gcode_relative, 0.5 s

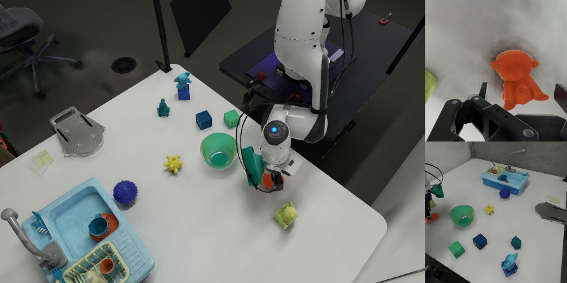R 442 218 44, -20 5 -98, -61 -79 9, 88. Camera 948 384 989, -40 -39 -83, -70 71 0

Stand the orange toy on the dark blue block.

G91 G1 X36.2 Y-15.4 Z16.1 A11.2 B11.0 C9.1 S87.6
